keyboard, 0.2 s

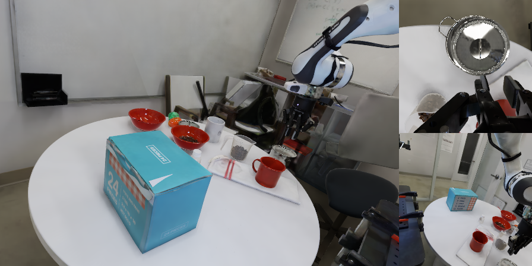R 443 308 848, 2 100 0, 58 -2 -82, 25. Camera 464, 10 41 91, 97 -23 0

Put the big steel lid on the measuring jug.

> d5 f2 w4
